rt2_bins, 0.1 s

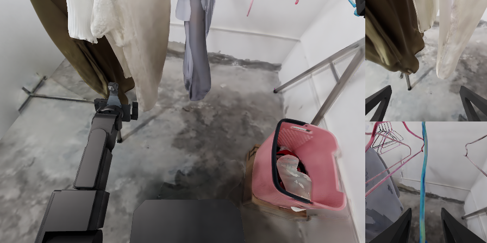R 634 -368 1153, 98 8 -18, 8 -100 0, 42. L 604 264 790, 84 7 -53, -1 -99 -16, 99. Base. Camera 220 24 1306, 50 0 -86, 0 -100 0

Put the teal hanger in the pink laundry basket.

0 128 128 128 128 128 128 158 128 128 128 128 128 128 2 128 128 128
